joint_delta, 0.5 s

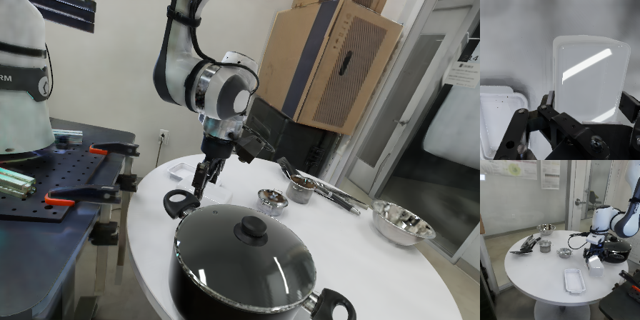R joints -21 34 15 -143 -63 170 -94, 393 44 58, -1 -2 -100, -50 -87 3, 79. Camera 270 -510 397, 30 88 -36, 94 -21 28

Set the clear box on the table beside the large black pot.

R518517477510471526526460
